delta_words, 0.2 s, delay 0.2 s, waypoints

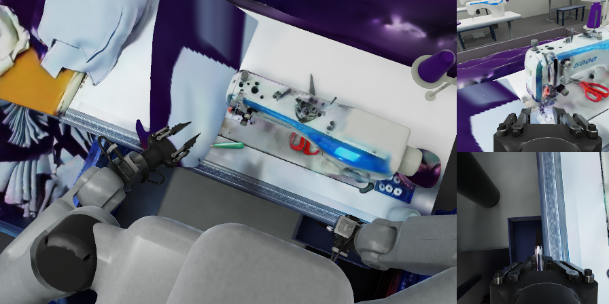R 284 1306 -3, -11 99 8, 41 -3 91, 11. L -88 1150 240, 64 50 59, 65 7 -76, 36. Camera 1340, 0 99 16, 100 0 0

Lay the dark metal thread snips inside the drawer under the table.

R right 35 down 16 near 34 ccw 2 close 11 L right 16 down 41 away 1 tipnear 5 cw 11 tipleft 7 close 1
